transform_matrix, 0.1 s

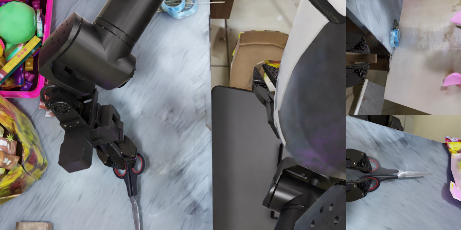R 331 120 58, -40 30 -87, 89 34 -29, 13. L 81 -151 61, 55 -81 -21, -83 -56 1, 16. Camera 202 263 966, 6 -28 -96, -98 -20 0
right matrix: -0.206 0.895 -0.396 0.331 0.892 0.338 0.300 0.120 0.402 -0.291 -0.868 0.058; gripper: 0.013
left matrix: 0.123 -0.828 0.548 0.081 -0.166 -0.561 -0.811 -0.151 0.978 0.009 -0.207 0.061; gripper: 0.016

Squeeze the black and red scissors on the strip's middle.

right matrix: -0.394 0.800 -0.452 0.327 0.819 0.529 0.221 0.094 0.416 -0.283 -0.864 0.056; gripper: 0.000
left matrix: 0.122 -0.828 0.548 0.081 -0.167 -0.561 -0.811 -0.151 0.978 0.007 -0.207 0.061; gripper: 0.002
